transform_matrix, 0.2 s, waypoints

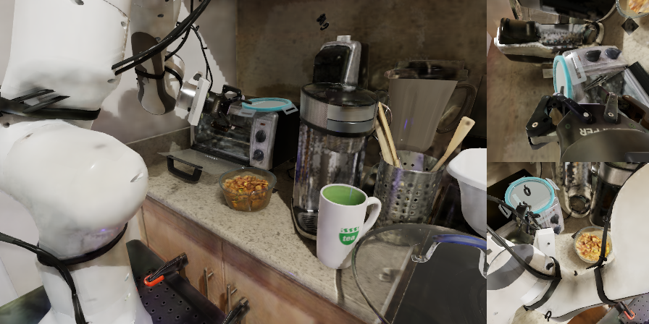R 599 223 193, 69 -64 -34, -25 23 -94, 81. Camera -73 -379 410, 68 62 -39, 67 -74 -1
matrix: -0.678 -0.251 0.691 0.599 -0.735 0.232 -0.637 0.223 -0.001 -0.940 -0.342 0.193; gripper: 0.081

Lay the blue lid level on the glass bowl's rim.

matrix: -0.685 -0.249 0.685 0.589 -0.728 0.243 -0.641 0.222 -0.007 -0.938 -0.348 0.191; gripper: 0.080
